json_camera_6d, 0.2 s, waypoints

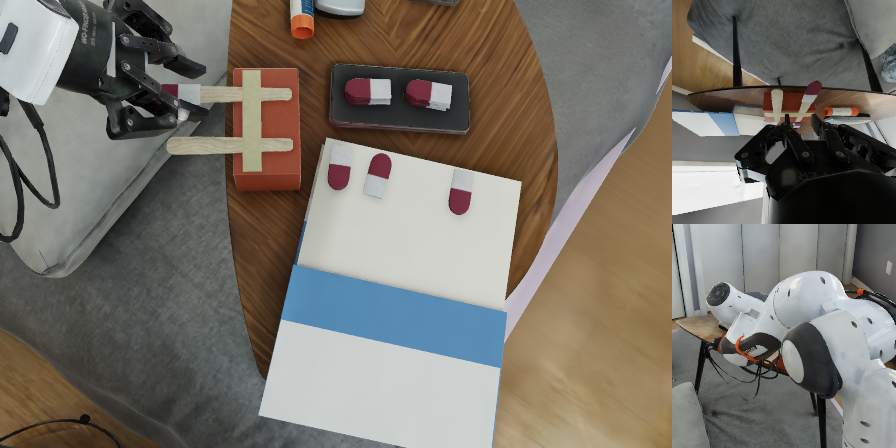R -140 -130 607, 58 13 80, -10 -97 23, 42. Camera 629, 3 -27 -96
{"arm": {"position": [-0.140, -0.130, 0.607], "rotation": [-0.809, 0.212, 0.549, -0.099, -0.969, 0.228], "gripper": 0.042}}

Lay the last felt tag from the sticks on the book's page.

{"arm": {"position": [-0.147, -0.146, 0.610], "rotation": [-0.791, 0.205, 0.576, -0.067, -0.965, 0.252], "gripper": 0.042}}
